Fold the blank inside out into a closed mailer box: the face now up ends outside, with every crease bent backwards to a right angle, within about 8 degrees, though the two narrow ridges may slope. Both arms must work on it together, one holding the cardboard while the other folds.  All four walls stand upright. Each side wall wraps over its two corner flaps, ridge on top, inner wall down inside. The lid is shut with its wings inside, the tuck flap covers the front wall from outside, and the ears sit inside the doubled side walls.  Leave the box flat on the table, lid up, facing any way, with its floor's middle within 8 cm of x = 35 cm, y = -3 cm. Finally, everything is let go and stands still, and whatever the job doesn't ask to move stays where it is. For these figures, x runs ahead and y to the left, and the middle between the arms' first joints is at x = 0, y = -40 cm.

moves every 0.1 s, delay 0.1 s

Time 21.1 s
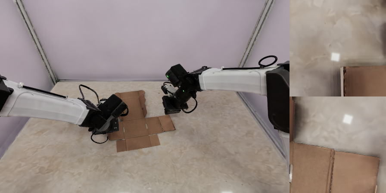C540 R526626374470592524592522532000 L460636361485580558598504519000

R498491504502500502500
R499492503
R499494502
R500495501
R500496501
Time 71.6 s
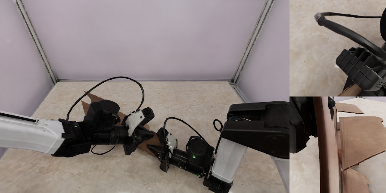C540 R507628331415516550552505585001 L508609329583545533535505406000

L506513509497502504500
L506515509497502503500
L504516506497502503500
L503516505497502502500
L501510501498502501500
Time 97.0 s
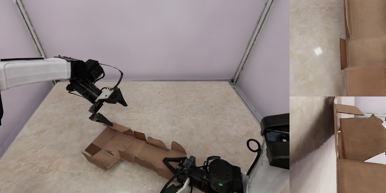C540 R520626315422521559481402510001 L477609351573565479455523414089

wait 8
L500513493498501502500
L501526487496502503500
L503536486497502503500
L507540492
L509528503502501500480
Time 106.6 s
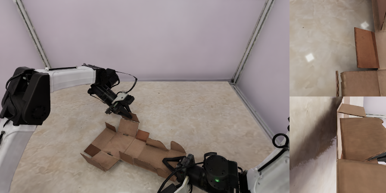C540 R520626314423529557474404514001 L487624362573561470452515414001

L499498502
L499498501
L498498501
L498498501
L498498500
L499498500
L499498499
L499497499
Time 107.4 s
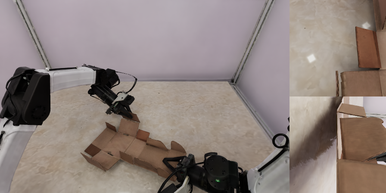C540 R520626314424529558475404514001 L488624363574560470452516414001

L502502501
L505506503
L507511505
L508515508
R498498499501499502500 L509516507501499502499
R497496499501499503500 L510517507502499503499
R497493500502499504500 L509516505503499505499
R496490500503499506500 L508516504503499506499
R494486501504499507500 L506513503502499505499
R493483501504499509500 L503510503501500504499
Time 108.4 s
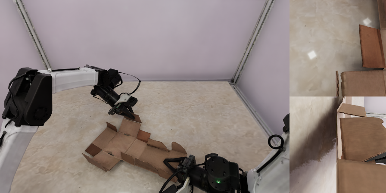C540 R521627314424529558474404514001 L490626363572564472452517414001

R492481501504499508500 L500505501
R492481501504499508500 L498500499
R493482501503499507500 L496497498
R493483501503499507500 L494493496
R493483501503499507500 L492490493
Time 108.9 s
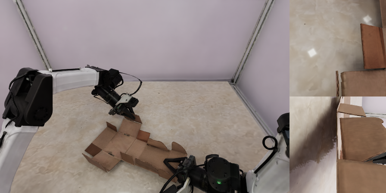C540 R521627314423527558475404513001 L490626363571565473452517414001

R493483501503499507500 L490487490
R493485501503499506500 L489486488
R494487501502499505500 L489487487
R494487501502500506500 L489490486
R494487501501500506500 L489492486
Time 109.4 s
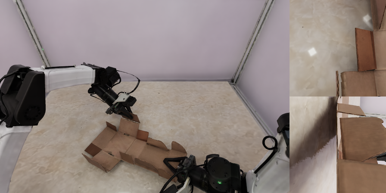C540 R521626314423526558476404511001 L488622361571565473452517414001

R494488501501500506500 L490493486
R494487501501500506500 L490494486
R494488501501500505500 L491497487
R494488500501499505500 L491499488
R494488500501499505500 L492500490
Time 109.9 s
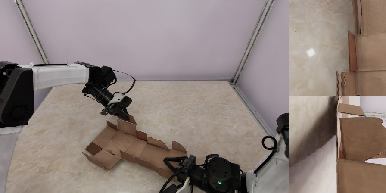C540 R521626315424526559476404511001 L484619356571565473451517415001

R494489500501498505500 L493501491
R493489499501498505500 L495502494
R493489498501498505500 L498503498
R493491498501497504500 L500503502
R493492498500497503500 L500504504
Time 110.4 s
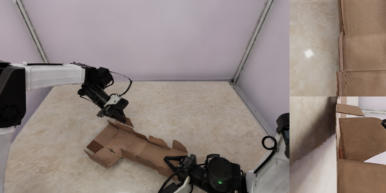C540 R521625316425524561478403511001 L482618352570565471450517415001

R494493498500497503500 L500504504
R494495496500497502500 L501503504
R495496496500497502500 L502503504
R495496496500497502500 L503503503
R496497496500497501500 L503502503
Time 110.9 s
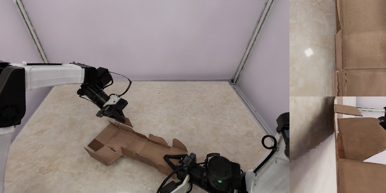C540 R521624316425523562479403511001 L481618352570566472450517415001

R496497496500497501500 L503502503
R496497497 L503501502
R497497497 L503501502
R497497498 L503501502
R498497499 L502501501
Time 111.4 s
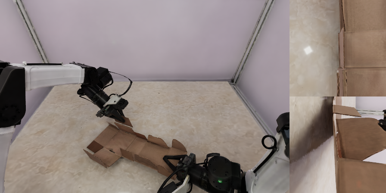C540 R520624316423523560480403511001 L481619353569567473451515414001

R499497499 L502501500
R499498500 L501501499
L501501498
R501500502 L501501497
R502500503 L501501497
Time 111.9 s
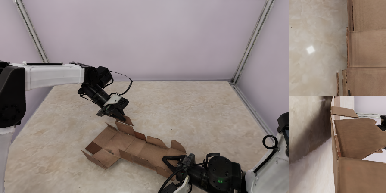C540 R519624315422522558480403511001 L481618354570567474452517414001

R502500503 L500501496
R502500503 L500501496
R502500503 L500501496
R502500503 L500501496
R502500503 L499501495
R502500502 L498501493
R502503501500501498500 L497500494498500499500
R503506501499501497500 L497500494497500498500
R504509500498501496500 L496499495497500497500
R505512500497501495500 L496499495497500497500
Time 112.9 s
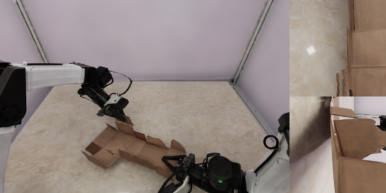C540 R519623315422522558481403511001 L481619354570566474452517414001

R505513500497501494500 L498499497497500498500
R505513500497501494500 L500500500497500498500
R506514500497501494500 L503501503497500499500
R506515499498501495500 L505502507
R506515499498501495500 L507504509
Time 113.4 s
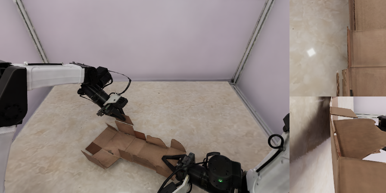C540 R519622315422522558480403511001 L481619355571565473452517414001

R506515500498501495500 L507505508
R506515500498501494500 L507505508
R506516499498501494500 L507505507
R506516499497501494500 L505504504
R506516499497501494500 L502502499
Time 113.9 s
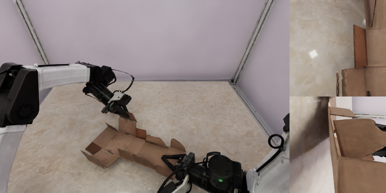C540 R519622315421521558481402511001 L485620361573563473452518414001

R506516499497501494500 L499501496
R506516499497501494500 L498500495
R506516499497501494500 L498500495
R506515499498501494500 L499500495
R506515499498501494500 L498500495
R506515499498501495500 L498500495
R506514499498501495500 L498500495
R506513500498501495500 L498500496
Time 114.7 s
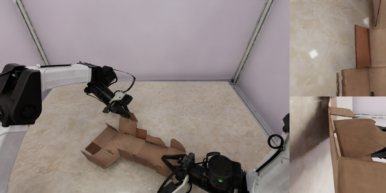C540 R519622315422522558481403511001 L485621361572564473452518414001

R505510500498501496500 L498499497
R505508500499501496500 L498499497
R504507500499501497500 L498500498
R504505500 L498500498
R503503501 L498500499
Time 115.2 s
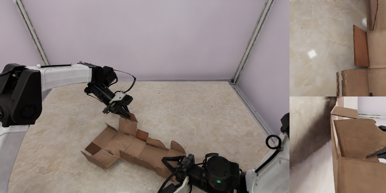C540 R519624314422525558478403513001 L485621360572564472452517414001

R503502500 L498500499
R503502500
R503501500
R502500501
L498500501
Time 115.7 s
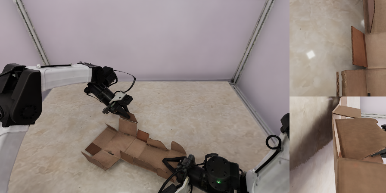C540 R520625314423527558477404513001 L485621360572563471452516414001

L498501502
L498501502
L499501502
L499501502
L499501502
L499501502
L499501502
L498501502
L501504505
L503507507
L506510510
L508513513
R498492501499500499500 L510515514
R496486502498499497500 L509516514
R495480503497499495500 L506514510
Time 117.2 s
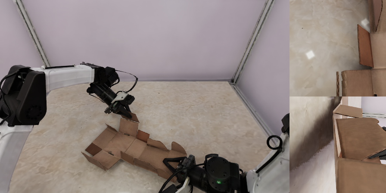C540 R521625314423528558475404514001 L487622361572563471452515414001

R492476504497499495500 L503511509
R489477506495500493500 L500508507
R489479507493500490500 L500507507503501500500
R488478508492500489500 L500506507504501499500
R488477509492500489500 L500505507504501499500
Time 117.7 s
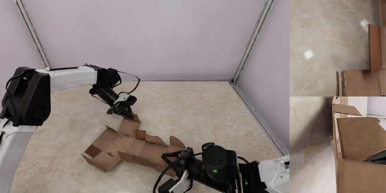C540 R518618315426537556467407518001 L488624362572563470453513413001

R489480510493500490500 L500503506504501499500
R490481510493500491500 L500501506504501499500
R490481511494500493500 L500500505503501499499
R490480511494500494500 L500498504503501498499
R492483509496500497500 L500497504503501498499
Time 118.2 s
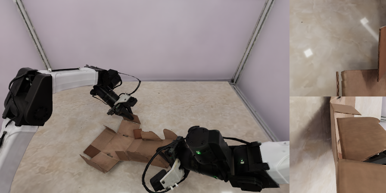C540 R514612317432551553454414524001 L488626363571564471452513413001

R494486508 L500496503503501498500
R495489507 L500496503503501498500
R495489507 L500497503502501498500
R495489507 L500497502
R495489507 L501497502
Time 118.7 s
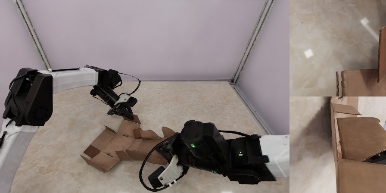C540 R513610317434555551451417526001 L489626363571564471452514413001

R495490506 L501498501
R495491504
R495492502
R494493501
R495493501
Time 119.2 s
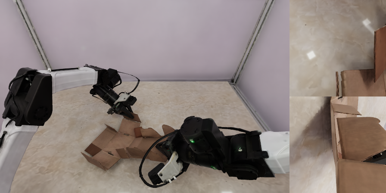C540 R513610319435556551451417528001 L489625364572563471452516414001

R495494500
R496494500
R496495500
R496495500
R496495500
R497496500
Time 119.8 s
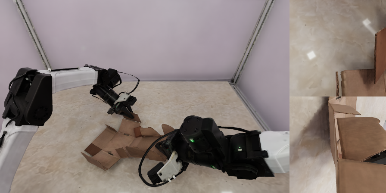C540 R513609319434555551452417528001 L489625364572563471452516414001

R497497500
R498498499
R499499499
R499499499
hold
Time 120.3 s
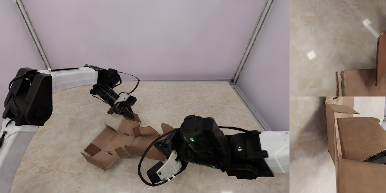C540 R512608319433554551453416527001 L489625364572563471452516414001

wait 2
L496495495501499500499
L492491491502499499499
L489486487
R502500502 L488476486504499498499
R504500506501503498500 L489473487507500497499
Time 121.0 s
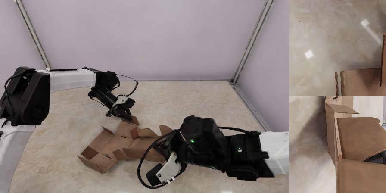C540 R511608317431554549453416527001 L486626361572563471453514413001

R505501506501503498500 L489476484507500496499
R505501506501503498500 L490481485508500496499
R504501505501503498500 L490486487508500496499
R504501505501502498500 L492490490508500496499
R503501503 L494494492508499496499
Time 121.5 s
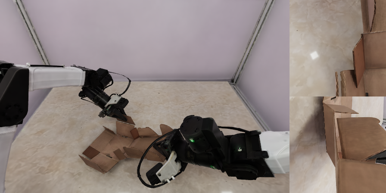C540 R512608318432554550453416527001 L482620355574562475454520414001

L494497495507498497499
R499501497 L494499497507497497499
R492494496497498500500 L492497506505496493499
R487487498496497499500 L489494509501495489499
R484480500496497498500 L487492511497496485499
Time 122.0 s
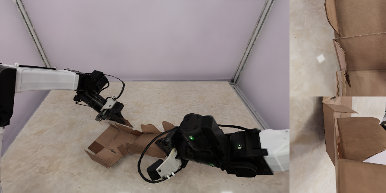C540 R513607321436555554452417527001 L481619351578558477454528415001

R483478501496497498500 L485492512495496483499
R484480501495497498500 L487493512494496484499
R485484500494497498500 L489498509493497486499
R485488498494497497500 L489501508492497488499
R485488497494497498500 L489501507491497489499
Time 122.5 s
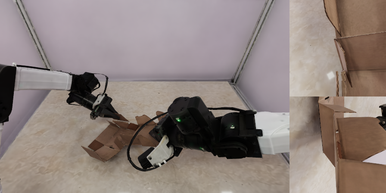C540 R507599324439559553448420529001 L476616355588542477462533414001

R485487498494497499500 L489500507491497489499
R485486499494497499500 L489498508491497489499
R489489497494497500500 L493498508493498492499
R492493496495498502500 L495498507495498496499
R495497494496498503500 L498498505497498499499
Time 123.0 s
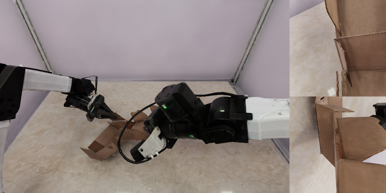C540 R503595326442564551443424531001 L472616356593528475466531411001

R496498493496498503500 L498499505498498500499
R496498494496498503500 L498499505
R496498494496498503500 L498499505
R496498494496498503500 L499499505
R496498494497498503500 L499499505
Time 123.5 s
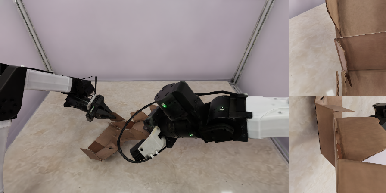C540 R503595326442564551443424531001 L472616356593527474467530411001

R496498494497498503500 L499499505
R497499494497498502500 L499499505
R497499495498499502500 L499499504
R498499496 L500499503
R499498497 L500499502
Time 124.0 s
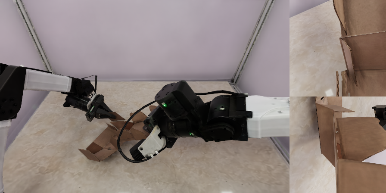C540 R503595326441564549444424533001 L472616356593527475468528410001

hold
hold
hold
R503506498503499504500 L505500497503501505499
R506514496506499508500 L510501495506501511499
R510521494508500512500 L515502492508501516499
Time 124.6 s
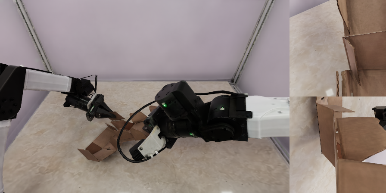C540 R503595326440563549445423533001 L472616357593528476468528410001

R511524493510500514500 L517501488509502520499
R508525494511500515500 L519503486509502522499
R504525496512499516500 L518506486508502522499
R503524497512499516500 L518506485507502522499
R503525497512500516500 L518506484506502522499
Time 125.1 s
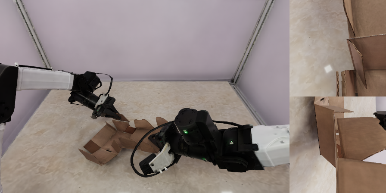C540 R508605323431548554459412526001 L477618356584550479460530413001

R500524498513500516500 L516507485505502520499
R498523499513500516500 L513507485503501519499
R500522499513500515500 L510506484502501517499
R503522499512500514500 L509506484501501517499
R504517498511500512500 L506504483498501514499
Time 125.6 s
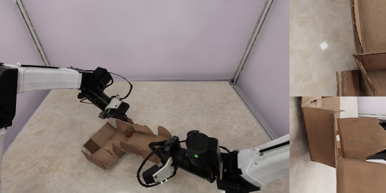C540 R508615322424529558476404516001 L483621355571569485453530417001

R504512498509500510500 L505502482496501512500
R505508498508500509500 L506500482494500508500
R506506498508500508500 L508500483493501507500
R506504498506501506500 L508501482493501505500
R507502498505501503500 L507500482492501503500
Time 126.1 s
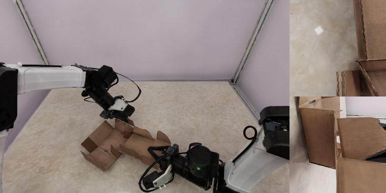C540 R507621322421516559487401509001 L483622355561579488450526418001

R508501498504501502500 L506501481492501501500
R508501498503501501500 L505501481492501501500
R508501498503501501500 L505501481492501501500
R508501498503501501500 L505500482493502501500
R507500499503501501500 L504500485494502500500
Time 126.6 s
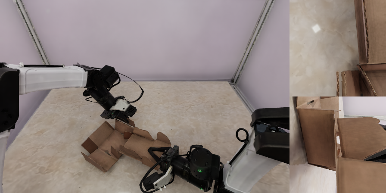C540 R508622322420514558488401508001 L484622354559580487450523417001

R504498500503501501500 L503499491496502499500
R502497501 L502500494497501499500
R501497501 L502500496
R500497501 L502501498
R500497501 L502501498
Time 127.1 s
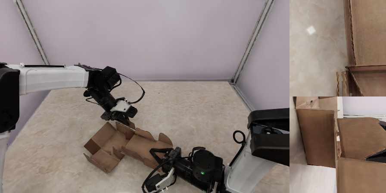C540 R509622321420513559488401506001 L485622351558579484450520416001

R500497501 L501501498
R500497501 L501501498
R500497501
R500497501
R500497501
R500497501
R500497501 L500501499500501499515
R500497501 L500501499500501500515
R500498501 L500501499500501500512
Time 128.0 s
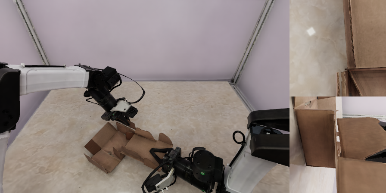C540 R509621321420512560489401505001 L485622351559579482449519416008

R500504500 L499497503
R500506499 L498496505
R500506499 L498496505
R500506499 L498496505501499499515
R500506499 L499496505501499499515
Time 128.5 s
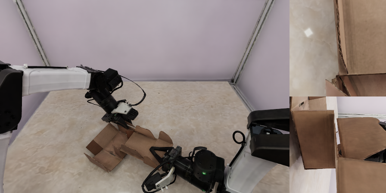C540 R509620321420509560491400503001 L486623350558579481448518417017

R500508499498500497500 L499496505501499499510
R500510499497500496500 L500496505
R501511499497500496500 L500496504
R501511499497500496500 L500496504
R501510500498500496500 L501481504
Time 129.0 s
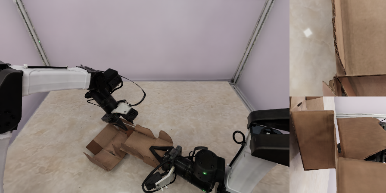C540 R509619321420508560492400503001 L485623349558579480448518417029

R501509499498500496500 L501466503
R501507499499500497500 L502452503
R500505500 L501446501
R500502500 L482458497499499503490
L464471494497499508490
